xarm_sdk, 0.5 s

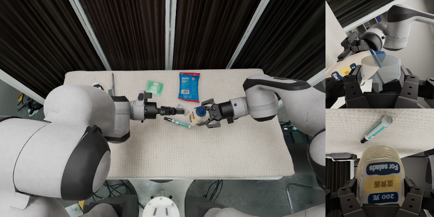R 458 -163 114, -16 94 -30, -99 -17 -1, 60. L 454 -77 185, 1 -100 0, -45 0 89, 52. Camera 163 -11 886, 39 2 -92, 4 -100 0
right.set_servo_cartesian([457.8, -162.8, 114.2, -178.9, 72.7, -79.2])
right.set_gripper_position(600)
left.set_servo_cartesian([454.4, -77.2, 184.7, 89.9, -27.0, 0.9])
left.set_gripper_position(523)

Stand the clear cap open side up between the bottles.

right.set_servo_cartesian([420.3, -211.4, 91.9, -179.7, 67.1, -77.9])
right.set_gripper_position(199)
left.set_servo_cartesian([407.9, -25.0, 118.4, 111.0, 29.7, 4.4])
left.set_gripper_position(120)
